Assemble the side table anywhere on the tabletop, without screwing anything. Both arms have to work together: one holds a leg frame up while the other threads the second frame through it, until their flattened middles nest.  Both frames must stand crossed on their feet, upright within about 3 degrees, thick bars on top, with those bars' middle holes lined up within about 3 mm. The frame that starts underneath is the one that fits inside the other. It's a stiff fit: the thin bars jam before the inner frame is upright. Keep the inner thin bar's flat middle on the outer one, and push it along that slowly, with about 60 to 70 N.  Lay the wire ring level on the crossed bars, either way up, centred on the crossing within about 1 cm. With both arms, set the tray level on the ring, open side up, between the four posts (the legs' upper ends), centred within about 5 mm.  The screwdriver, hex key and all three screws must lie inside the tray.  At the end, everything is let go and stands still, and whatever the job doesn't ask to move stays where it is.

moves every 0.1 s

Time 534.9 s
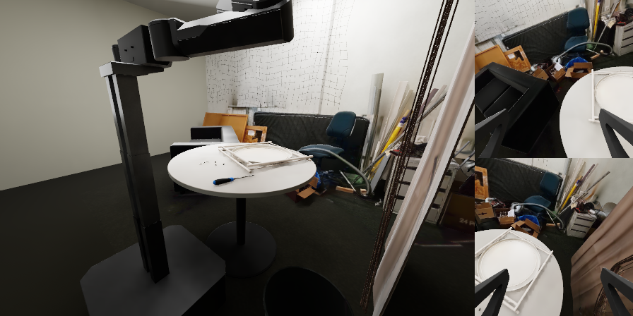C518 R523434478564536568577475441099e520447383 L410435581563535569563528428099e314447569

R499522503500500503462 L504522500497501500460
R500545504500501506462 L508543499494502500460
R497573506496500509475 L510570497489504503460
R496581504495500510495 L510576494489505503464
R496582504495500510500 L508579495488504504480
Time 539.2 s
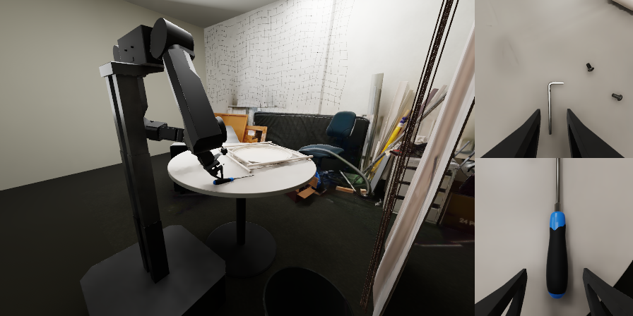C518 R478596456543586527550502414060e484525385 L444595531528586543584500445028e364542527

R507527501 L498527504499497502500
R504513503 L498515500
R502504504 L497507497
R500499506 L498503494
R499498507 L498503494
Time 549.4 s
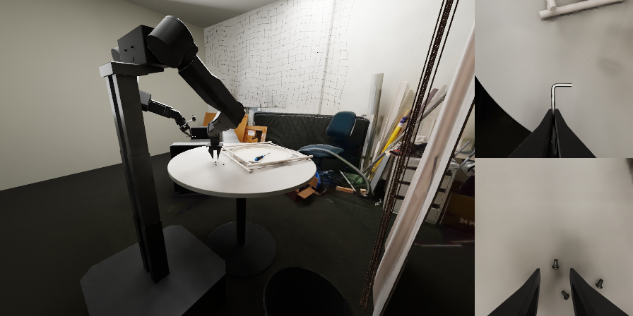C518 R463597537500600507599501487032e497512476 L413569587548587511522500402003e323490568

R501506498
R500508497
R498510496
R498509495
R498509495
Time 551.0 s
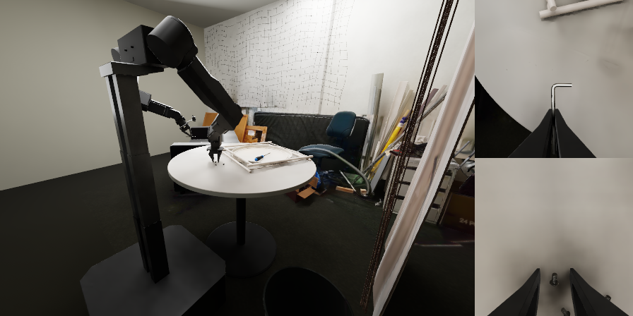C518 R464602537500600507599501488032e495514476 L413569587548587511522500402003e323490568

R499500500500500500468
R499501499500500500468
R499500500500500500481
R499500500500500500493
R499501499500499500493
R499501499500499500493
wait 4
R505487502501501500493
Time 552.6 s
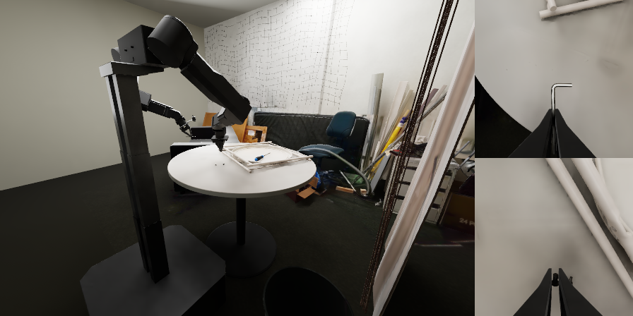C518 R473585542504598517599499483007e504507473 L413569587548587511522500402003e323490568

R569483529516512496493
R577495527515514495493
R582504525515516495493
R581511523514516495493
R560533512508513497493
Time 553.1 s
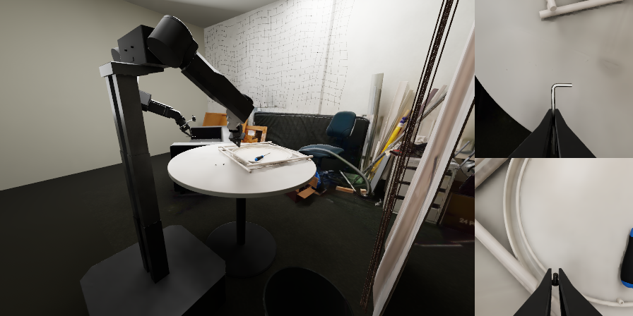C518 R507582560518586547594499466007e507506470 L413569587548587511522500402003e323490568

R537553502502509500493
R508552498498505502493
R504539496497505502493
R511516497499504500493
R513505497499504500493
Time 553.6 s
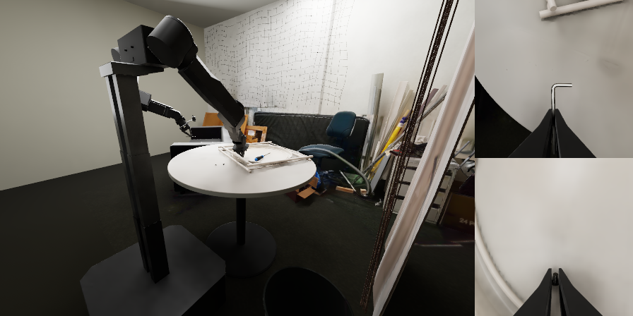C518 R510600560519587546593499463007e497511477 L413569587548587511522500402003e323490568

R509499498501503500517
R507497500501503501517
R505497501501502501515
R506497500
R505498500
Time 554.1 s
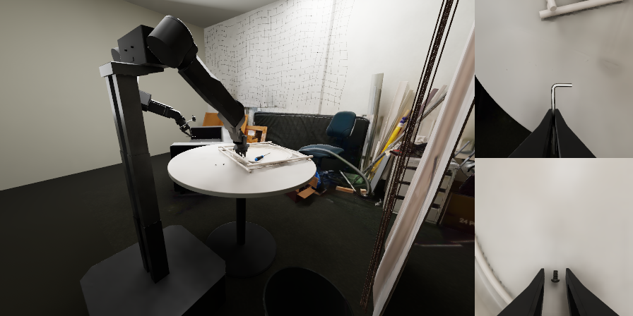C518 R511600560520587546592500461023e498511477 L413569587548587511522500402003e323490568

R503498500
R502499500
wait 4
R501485499
R500470498
R490450494499495501500
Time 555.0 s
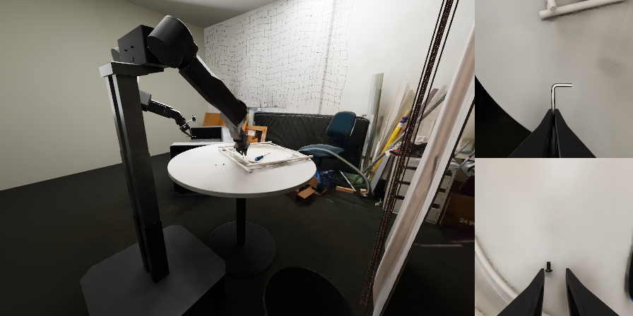C518 R512595556520589542591499458023e502509473 L413569587548587511522500402003e323490568

R481437491497491501500
R460450480492483502500
R445472466486477503500
R438501455483476503509
R442517451482477503509
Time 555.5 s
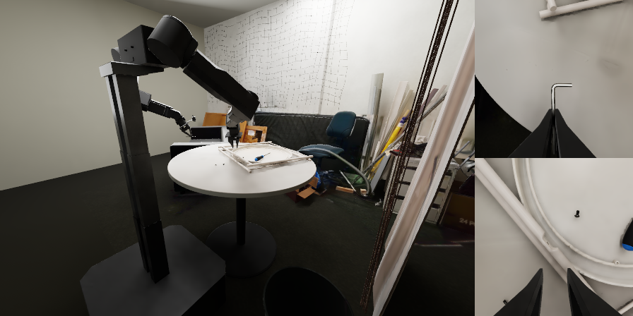C518 R494580542506597524599498483028e513502465 L413569587548587511522500402003e323490568

R453533455484481502506
R461544460486484502500
R469545466488489501500
R475539474491492500500
R485520489496495500500
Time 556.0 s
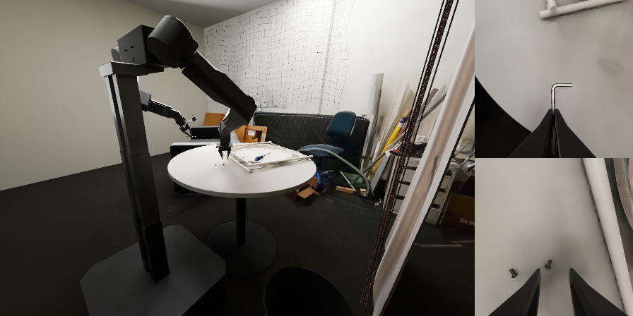C518 R479595527499600507600501503031e509506465 L413569587548587511522500402003e323490568

R493508496498497500500
R497504498
R497503498
R497503498
R497503498
R497503499
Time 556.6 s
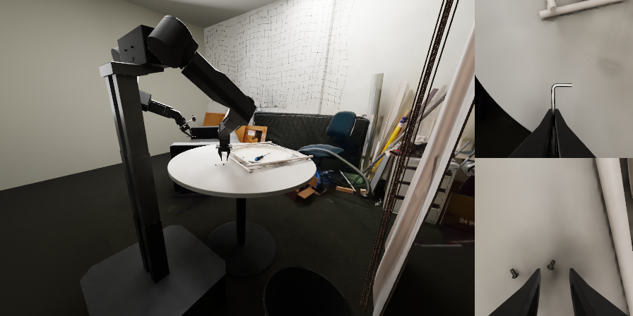C518 R479597527499600506600501504031e509507466 L413569587548587511522500402003e323490568

R497502500
R498501500
hold
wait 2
R500504498
R499506497
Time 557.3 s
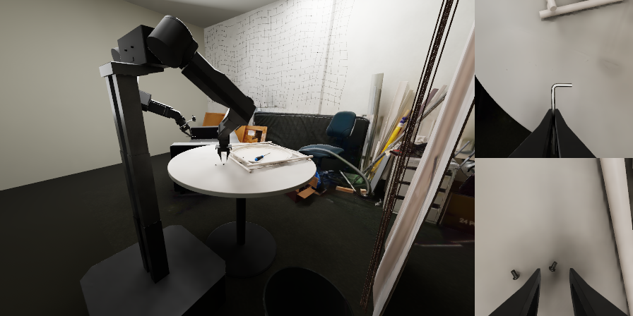C518 R478597527499600506600500505031e508507466 L413569587548587511522500402003e323490568

R499507496
R498508496
R499508497
R499507498
R499507498
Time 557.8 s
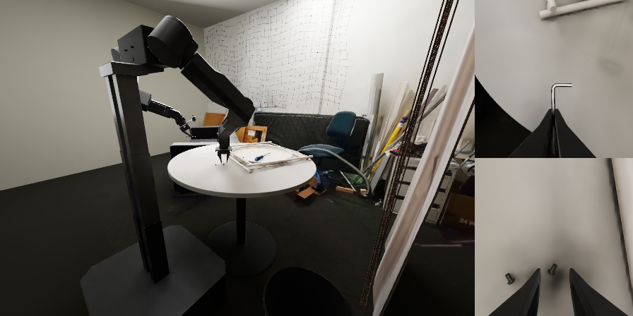C518 R478600525499600506600500505031e507509466 L413569587548587511522500402003e323490568

R498507499
R499508499
R499508499
R499508499
R499508499
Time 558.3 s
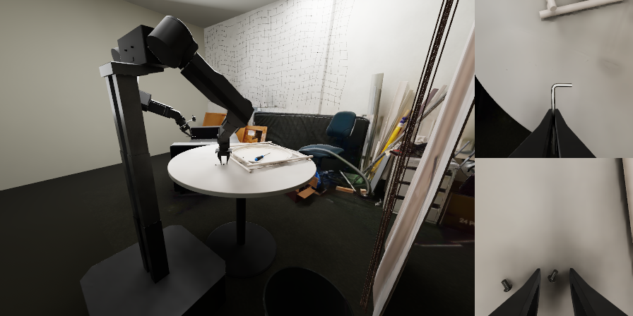C518 R478603525499600506600501505031e506510466 L413569587548587511522500402003e323490568

R500500500
hold
R499499500
hold
R499499500500499500469
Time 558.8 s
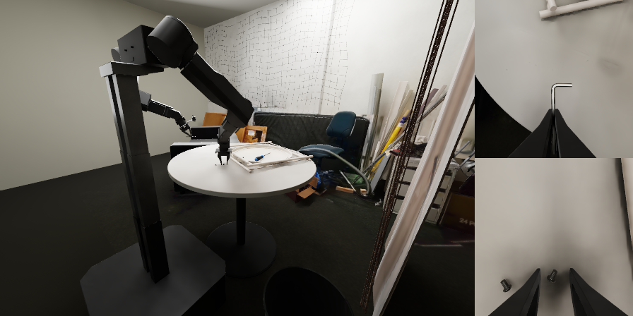C518 R478603525499600506600500505025e506509466 L413569587548587511522500402003e323490568

R499499500500499500469
R499499500500500501481
R499500500500500501491
R500500500500500500491
R500499500500500500491
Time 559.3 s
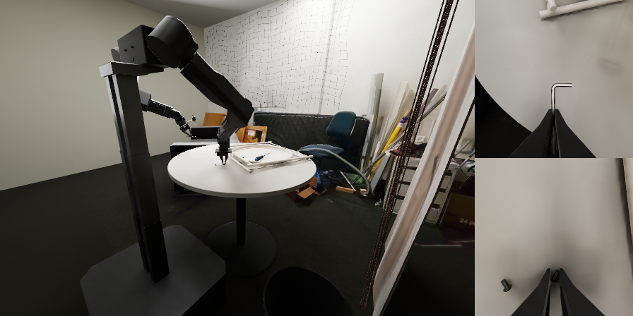C518 R478603525499600506600500506010e507509466 L413569587548587511522500402003e323490568

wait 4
R505487503502502500491
R508474505503503499491
R514454512506505500491
R526440519509507499491
R541446532515513498491
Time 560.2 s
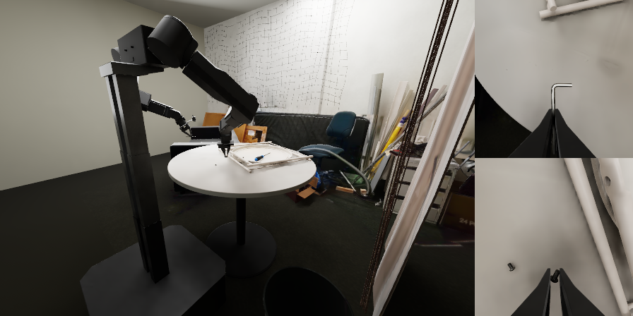C518 R484588529502599513600498497010e512504463 L413569587548587511522500402003e323490568

R548461539518517497491
R553482538518520497491
R560494537518522496491
R563509534517524497491
R555520532515522498491
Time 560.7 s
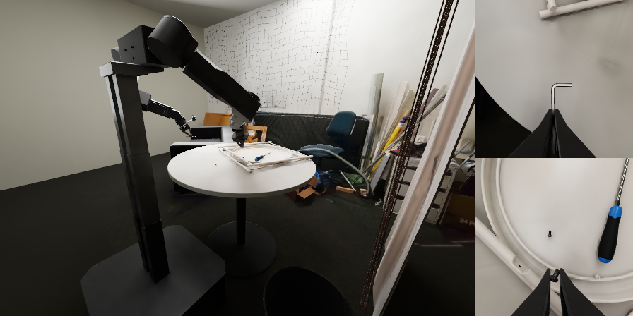C518 R508579547516590541595497468010e514503461 L413569587548587511522500402003e323490568

R531539521508514500491
R516551510503508501491
R509548498499505501491
R509538492497505500491
R508518495499504500491
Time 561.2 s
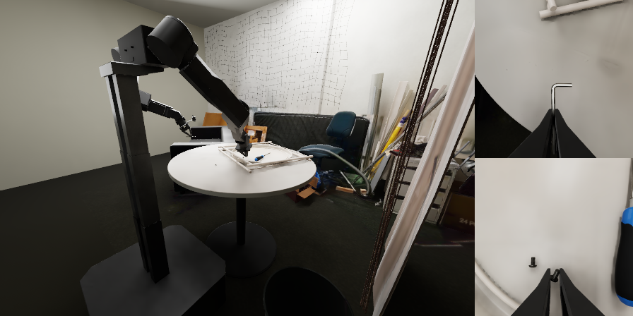C518 R516598554522586546590499457010e503511469 L413569587548587511522500402003e323490568

R505506499
R500501500500501501515
R498500501501501501515
R498500502501501501513
R498500501
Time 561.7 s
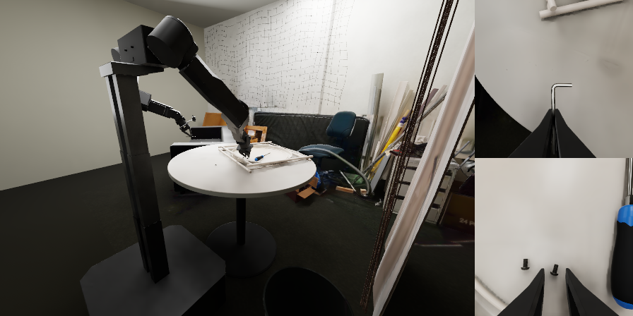C518 R518599553523586545590499456023e503511470 L413569587548587511522500402003e323490568

R498500501
R498501501
R498501501
hold
hold
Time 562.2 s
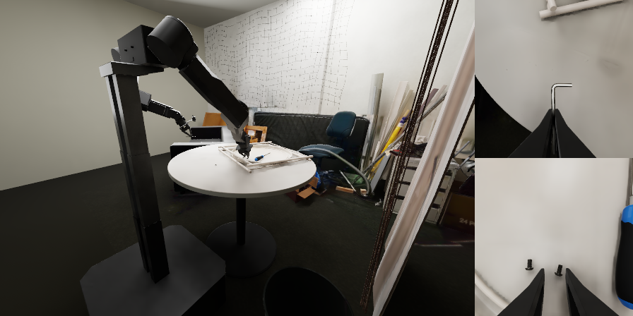C518 R517599554522586546590500456023e503511470 L413569587548587511522500402003e323490568

R502500499
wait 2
R500486499
R500472498
R488451496500495501500
R484438492498492500500
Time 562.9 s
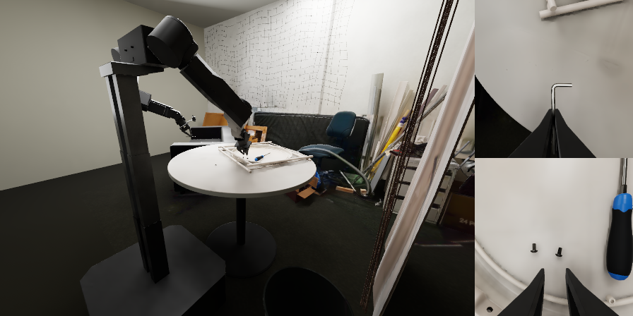C518 R514591549520589540589500454023e507509465 L413569587548587511522500402003e323490568

R467447485495484500500
R448465479491479500500
R434488469487477502509
R433499463486476502509
R444509463487478501506
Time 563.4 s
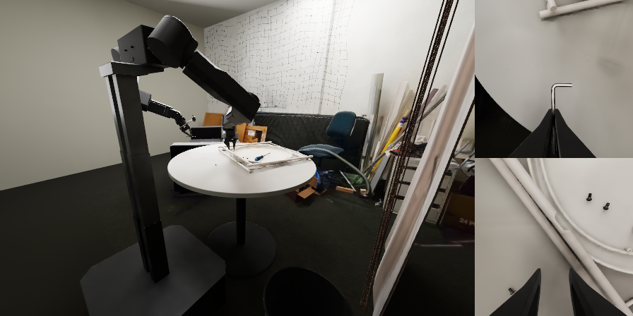C518 R488581536505597525599499485030e513504461 L413569587548587511522500402003e323490568

R450517464487480501500
R456530467488483500500
R455538471489484500500
R458536476491487501500
R471530481492490500500
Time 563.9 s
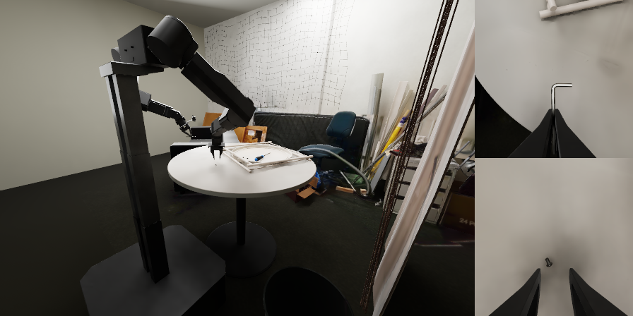C518 R466594523497600508599502510031e508509465 L413569587548587511522500402003e323490568

R494516490496495498500
R503507497499498498500
R502502498
R502501498
R502501498
R502501498
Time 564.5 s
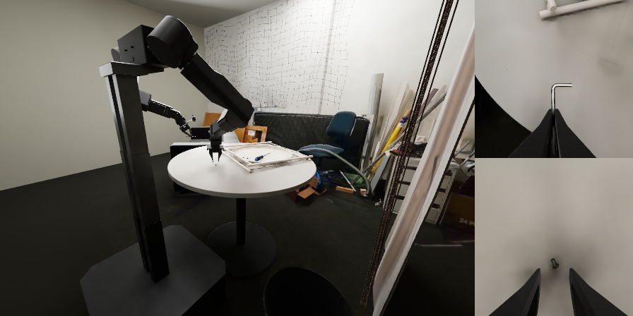C518 R465597522498600506599501513031e506510466 L413569587548587511522500402003e323490568

R502501498
R502501498
hold
hold
hold
R500502500
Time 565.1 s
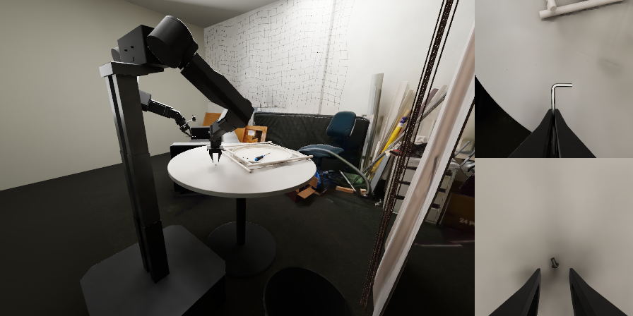C518 R465597521498600506599501513031e506510466 L413569587548587511522500402003e323490568

R500506500
R501506499
R501508498
R498510498
R497509498
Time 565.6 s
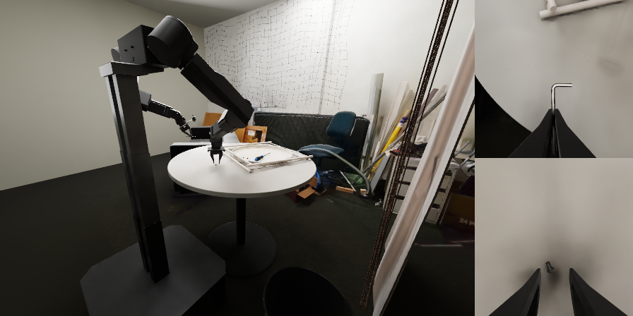C518 R467599522499600507599500513031e506510466 L413569587548587511522500402003e323490568

R496509498
R495508500
R496509500
R496509499
R496509500
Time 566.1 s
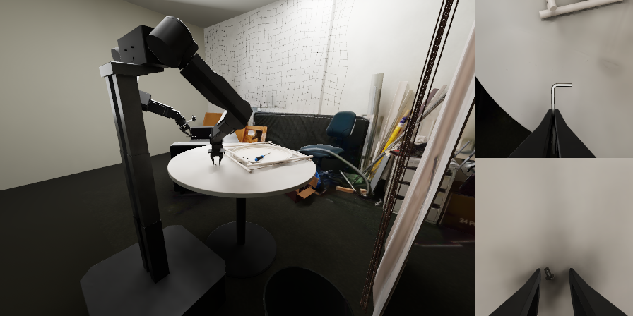C518 R467602521499600506599500513031e505512466 L413569587548587511522500402003e323490568

R496509500
R500500500
hold
R500499500
hold
R500499500500500500469
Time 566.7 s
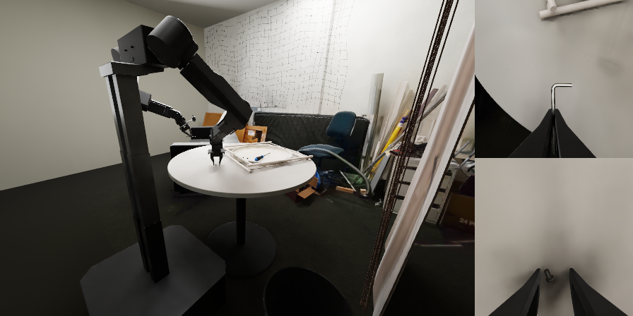C518 R467603521499600506599500514025e505512466 L413569587548587511522500402003e323490568

R500500500500500500469
R500500500500500500481
R500500500500500500492
R500500500500500500492
R500500500500500500492
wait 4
R504487502501502500492
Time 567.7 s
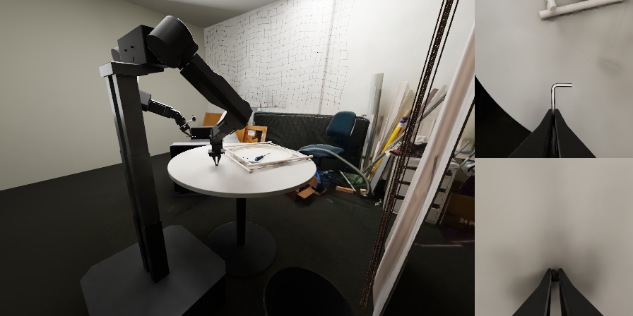C518 R467602521499600506599500513008e505511466 L413569587548587511522500402003e323490568

R509475505503503500492
R518456512506505500492
R530442517508509499492
R545447526512514498492
R550461530514516499492
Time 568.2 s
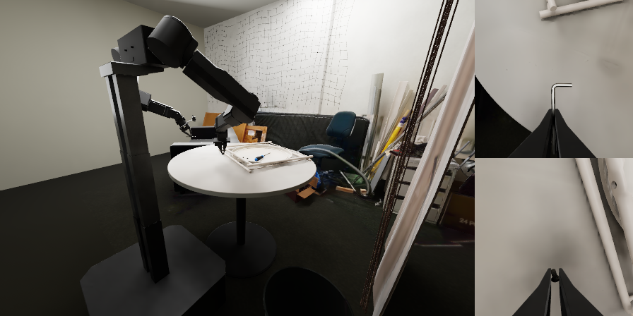C518 R479584528503598517600497499008e513504461 L413569587548587511522500402003e323490568

R556481528514519499492
R564492528514521498492
R571499527514523497492
R571502524513523497492
R566514519511523499492
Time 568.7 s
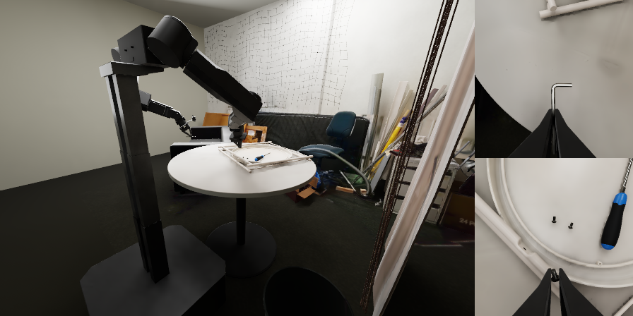C518 R508579543517590540594497467008e515503458 L413569587548587511522500402003e323490568

R561521521511521499492
R538538515506514500492
R515551508502508501492
R504549499499505502492
R503539494497504502492
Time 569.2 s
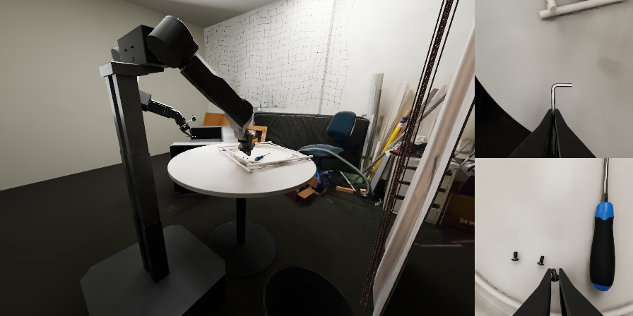C518 R521595549524586546589500454008e507510464 L413569587548587511522500402003e323490568

R507518496499504501492
R505506499500503501492
R500499502501502501516
R499498503501502501516
R497498504501501501514
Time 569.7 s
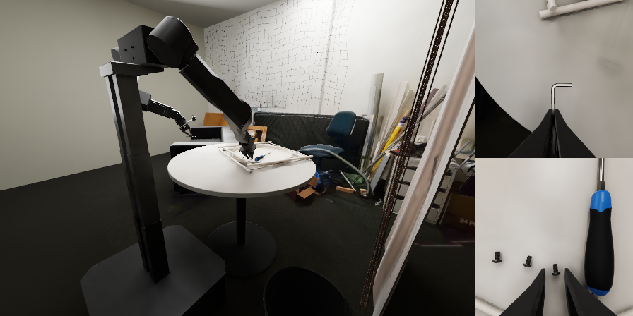C518 R523599547525586543588499452022e505511466 L413569587548587511522500402003e323490568

R497499504
R497499504
R497499503
hold
hold
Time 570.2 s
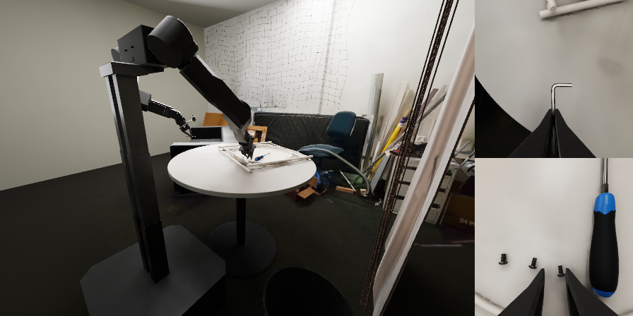C518 R522599548525586544587500452022e506511465 L413569587548587511522500402003e323490568

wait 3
R500480499
R500459499
R500455497500483498500
R510461491498470494500
R518481479493466490500
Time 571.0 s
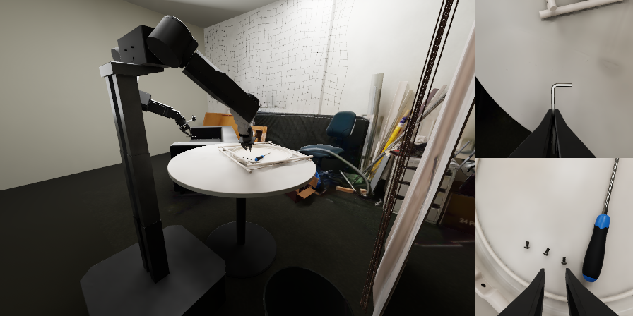C518 R520585547514587547597497476022e514503459 L413569587548587511522500402003e323490568

R516499472491465490500
R513507471490465490500
R518506471490467490500
R525503471491468489500
R527503472491468489500
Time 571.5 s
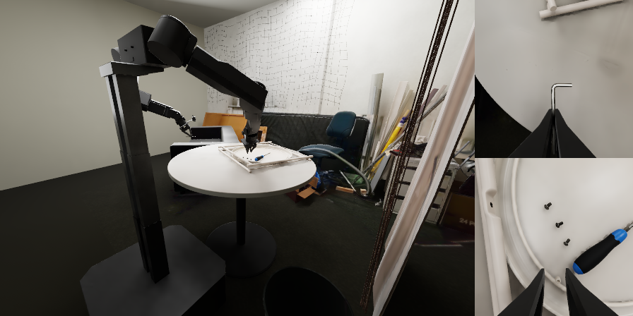C518 R519586537496592540590486542022e520491460 L413569587548587511522500402003e323490568

R524504471491468489500
R522504472491467489500
R518503474491466490500
R516503478491466490500
R511502484492471492500
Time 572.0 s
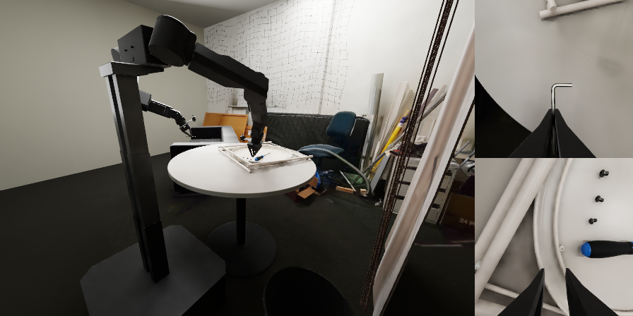C518 R525588525490597524547483587022e521482467 L413569587548587511522500402003e323490568

R509501486493476493500
R509501490496487494500
R507499494498496496500e501499498
R504499497e502501496
R504499498
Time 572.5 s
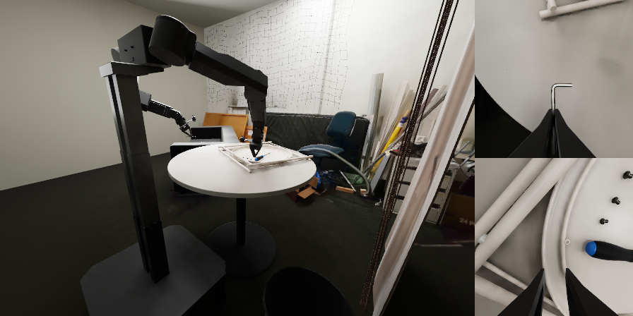C518 R527588524493598518531485594022e520480471 L413569587548587511522500402003e323490568

R502501496
R503502495
R502502495
R502502495
R502502495
R502501496
